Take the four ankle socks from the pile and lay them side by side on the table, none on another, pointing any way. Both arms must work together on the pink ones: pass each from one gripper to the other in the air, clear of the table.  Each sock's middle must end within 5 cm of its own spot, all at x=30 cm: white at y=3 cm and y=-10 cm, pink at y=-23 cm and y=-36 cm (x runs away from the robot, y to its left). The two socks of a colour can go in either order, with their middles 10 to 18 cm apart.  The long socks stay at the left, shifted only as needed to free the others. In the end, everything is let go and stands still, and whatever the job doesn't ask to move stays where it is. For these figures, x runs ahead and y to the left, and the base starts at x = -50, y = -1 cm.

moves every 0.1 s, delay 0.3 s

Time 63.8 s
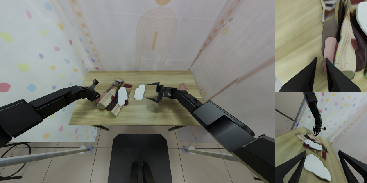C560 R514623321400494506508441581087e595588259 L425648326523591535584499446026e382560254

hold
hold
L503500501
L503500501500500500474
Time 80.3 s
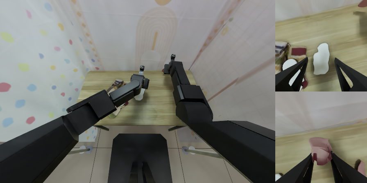C560 R563636375506586550599501486040e566590273 L505634342511588545597500476075e439585278

R503496502
R502497502
R502498501
R501498501
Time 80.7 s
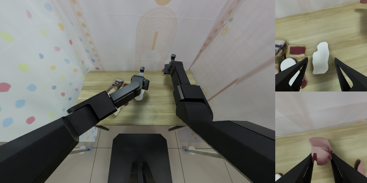C560 R563636375506586550599501485040e566590273 L505635341511589544597500477075e439586277

R501498501
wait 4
R499503496498500500500 L504512508499501501500
R499505491497500500500 L507524517498501501500
R499504493 L503521515497499502500
R497510482495500500500 L497520518497498503500
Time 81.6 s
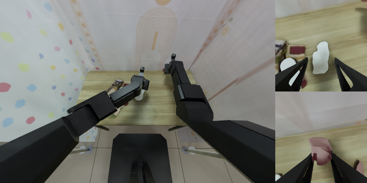C560 R563636375507586550599501485040e567589273 L506636342512589544597499476075e440586278

R495518469491500501500 L498520526498499502500
R493524461491500501500 L498520524497498502500
R492528457490500501500 L495516517497498503500
R491522464492500501500 L493512513498498503500
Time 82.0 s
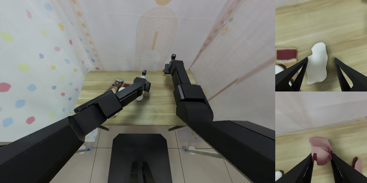C560 R563636372507589545599500485040e567590272 L510646344512591540597498474075e446586279

R490518466493500502500 L493508511
R489522459492499502500e501514473 L494506509
R488524459493499502500e502514472 L492507505
R488520461494499501500 L492506504
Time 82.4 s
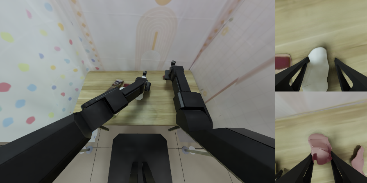C560 R563642360506593535599499484040e567595265 L511653348510593536597499475075e452584282

R493514462496500501500 L491505503
R493513464496499501500 L491505503
R492515459496499501500 L491505502499499501495
R491511460497500501500 L491505502499499501495
